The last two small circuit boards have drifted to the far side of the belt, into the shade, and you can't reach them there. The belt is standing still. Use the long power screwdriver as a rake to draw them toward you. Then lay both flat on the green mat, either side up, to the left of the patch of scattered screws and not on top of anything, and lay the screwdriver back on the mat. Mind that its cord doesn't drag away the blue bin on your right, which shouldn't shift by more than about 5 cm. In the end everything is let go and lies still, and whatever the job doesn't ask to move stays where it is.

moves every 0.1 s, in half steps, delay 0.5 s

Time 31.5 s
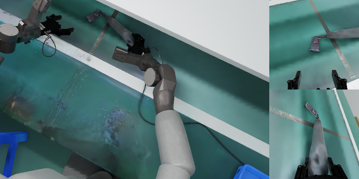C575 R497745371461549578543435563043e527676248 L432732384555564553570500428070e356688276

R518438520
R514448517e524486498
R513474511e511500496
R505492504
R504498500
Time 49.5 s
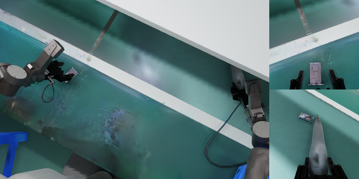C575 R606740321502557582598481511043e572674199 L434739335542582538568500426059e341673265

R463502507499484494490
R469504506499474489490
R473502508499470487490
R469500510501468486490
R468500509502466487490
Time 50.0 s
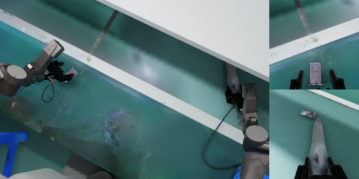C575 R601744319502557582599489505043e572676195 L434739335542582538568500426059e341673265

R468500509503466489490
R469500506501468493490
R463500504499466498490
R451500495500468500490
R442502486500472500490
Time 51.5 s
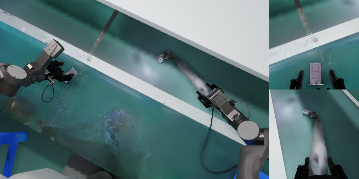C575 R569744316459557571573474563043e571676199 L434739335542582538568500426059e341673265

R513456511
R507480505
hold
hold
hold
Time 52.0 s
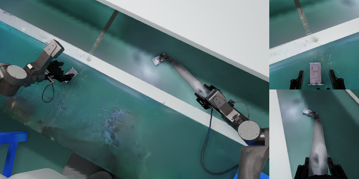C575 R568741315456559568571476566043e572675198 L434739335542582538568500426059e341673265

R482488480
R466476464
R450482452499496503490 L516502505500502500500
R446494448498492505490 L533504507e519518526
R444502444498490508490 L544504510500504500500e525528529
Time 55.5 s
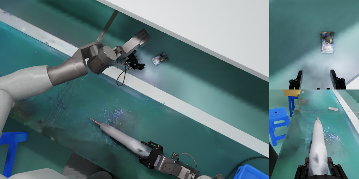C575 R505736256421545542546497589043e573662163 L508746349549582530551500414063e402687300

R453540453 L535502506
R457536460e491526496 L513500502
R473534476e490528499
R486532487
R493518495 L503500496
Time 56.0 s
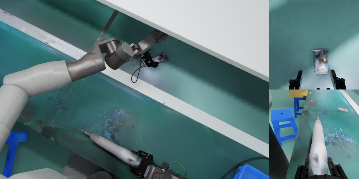C575 R496740247419544540543498590043e573663161 L523748352550582527548500412063e416682302

R494506497 L503500496
R494500497499498503528
R495500496499498503528
R495500496501500502525
R498504497500500500507
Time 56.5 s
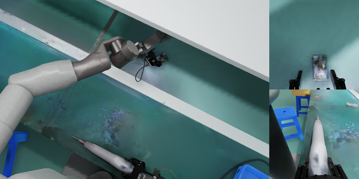C575 R490748242419544539543500590042e571667161 L526748353550582528547500412063e421681302

R500504496
R500504496
R500502500
hold
hold
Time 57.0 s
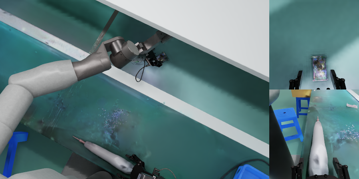C575 R489748242418542539543499590068e571668161 L526748353550582527547500412063e421681302

R509484495
R517468493
R528456493499502498500
R534452499500504496500
R523470501
R523476508500504496500 Le500490504
R525476511497506495500 Le501490506
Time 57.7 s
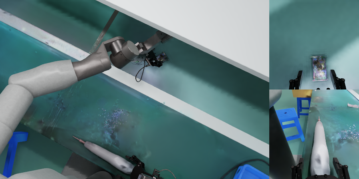C575 R489747240418542538542500591069e571667161 L526748353550582527547500412063e421681302

R527474515499508494500 L498496508
R520478512500506496500 L497498506
R517484509500504496500
R516488507500504496500
R514488508
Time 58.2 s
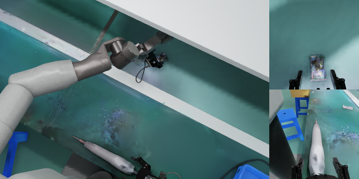C575 R495739240420545540545501589069e572658157 L527748352551582527547500412063e421680302

R515488510498504497500
R514488508498504497500
R514486508501504497500
R510492506
R505496504
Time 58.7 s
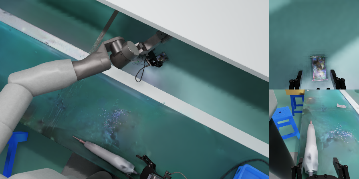C575 R499735242423548543549501587069e572653155 L526748353550582527547500412063e421680302

R502496503
R504498503
R504498503
R504498503
R504498503
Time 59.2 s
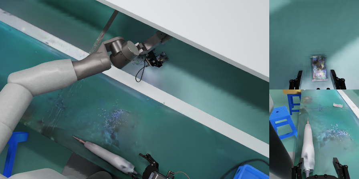C575 R501733243425549545551501586069e572651154 L526748353550582527547500412063e421680302

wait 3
L504504500
L509508500500498500500
L512510498
L516512496
L514514497498498501500
L514512497
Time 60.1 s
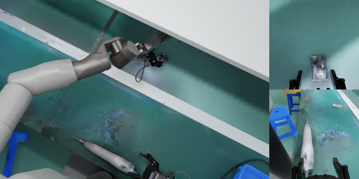C575 R502732244425549545552500586069e572651154 L526748353550582527547500412063e421680302

L510506497
L505508497
L503512498
L504518495
L504520495
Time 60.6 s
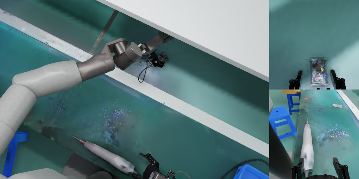C575 R502732244425549545552500586069e572651154 L529751353550582528549500413063e424680301

L503518494500498500500
L502514495
L502512492
L503510494
L502510495
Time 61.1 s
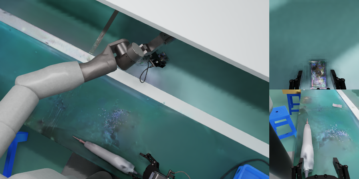C575 R502732244425549545552500586069e572651154 L530753354550582528549500413063e426680300

L502510495
L502512495
L503512494
L502512495
L501514493
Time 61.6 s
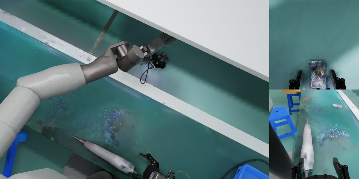C575 R502732244425549545552500586069e572651154 L530755354550582529550501414063e427681299

L500500500500500500500
L500500500
hold
hold
L501502497500500500460
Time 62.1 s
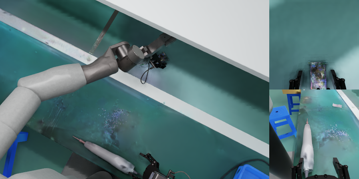C575 R502732244425549545552500586069e572651154 L531756354550581530550501414063e428681299

L501502497500500500460
L499502498500500500460
L499502498500500500467
L499502498500500500467
L499502498500500500467
L491476496
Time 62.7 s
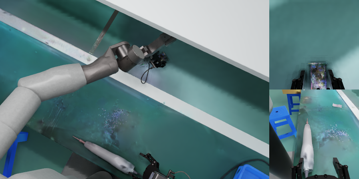C575 R502732244425549545552500586069e572651154 L531755354550581530550501414043e428681299

L482452492
L463450486
L447464479
L443482476
L441488476
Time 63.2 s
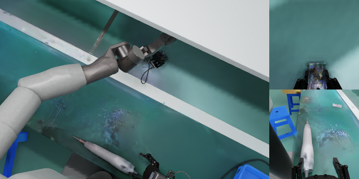C575 R502732244425549545552500586069e572651154 L530755354550581530550501414033e426682299

L437492473
L430496473
L455498481498500501490
L455498481
L443494476
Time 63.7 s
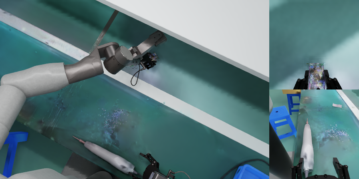C575 R502732244425549545552500586069e572651154 L519747349550581530550501414033e412683302

L428498474
L454498482e449486499
L455496481e451482498
L443492479
L429496475
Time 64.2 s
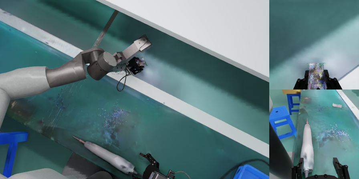C575 R502732244425549545552500586069e572651154 L508746344550581529550500414033e399686301

L455498484
L455496484
L444494478499498498490
L428498474
L454498482
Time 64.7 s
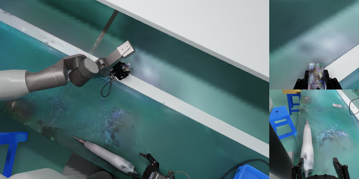C575 R502732244425549545552500586069e572651154 L491746337550582529550500414033e382683299

L455496481
L445494476
L428496474
L454498482
L456510483
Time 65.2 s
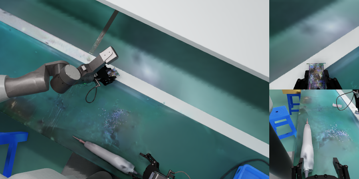C575 R502732244425549545552500586069e572651154 L478745332549582529551500414033e368679294

L449518478
L456518483
L472528486
L478536489
L479542491
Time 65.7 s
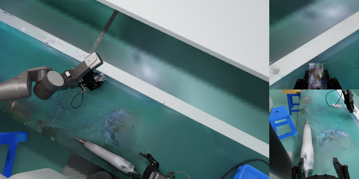C575 R502732244425549545552500586069e572651154 L465745327550582529551500414033e357672289

L489532497
L497516499
L502504499
L502502499498500501527
L502502499498500501527
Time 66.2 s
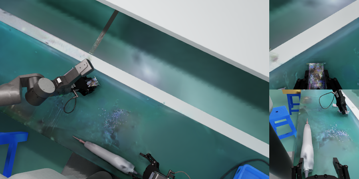C575 R502732244425549545552500586069e572651154 L457751323550581529551500414033e352669285

L502500499500500500523
L498502501500500500507
hold
hold
hold
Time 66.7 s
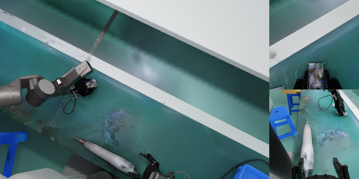C575 R502732244425549545552500586069e572651154 L456754323550582529551500414044e352669285

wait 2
L498482501
L498464501
L502442503
L506430506
L504436507
L504446507
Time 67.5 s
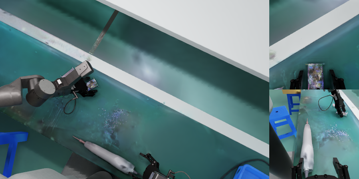C575 R502732244425549545552500586069e572651154 L457754323550582529551499414059e352669285

L503470505
L505484504
L501494502
L503494501
L503494501
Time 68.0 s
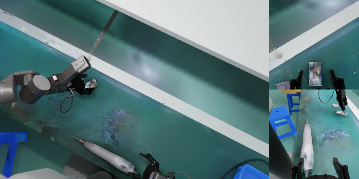C575 R502732244425549545552500586069e572651154 L456742323549582528551499414059e350664285

L503494501
L501496502
hold
hold
hold
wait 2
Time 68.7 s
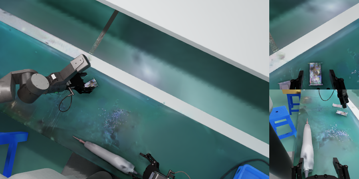C575 R502732244425549545552500586069e572651154 L456740323550582529551499414059e349663284

hold
hold
hold
hold
hold
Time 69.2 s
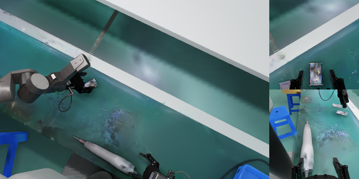C575 R502732244425549545552500586069e572651154 L456739323550582529551499414059e349663284

hold
hold
hold
hold
hold
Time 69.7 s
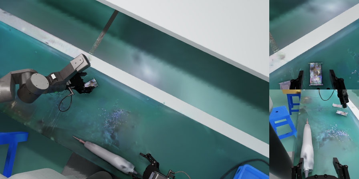C575 R502732244425549545552500586069e572651154 L456739323550582529551499414059e349663284

done
